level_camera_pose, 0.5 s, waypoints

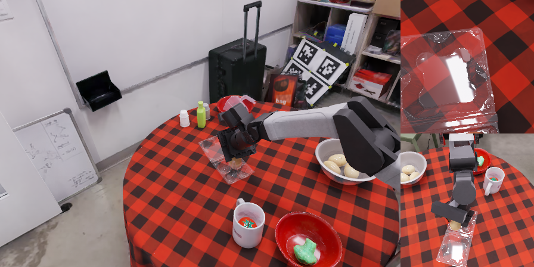R 90 645 657, -21 76 62, 94 -1 33, 56. Camera 699, -3 63 78, 100 5 0
R522661414479576562594499533056

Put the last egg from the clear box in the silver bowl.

R523661415477576561594500535031
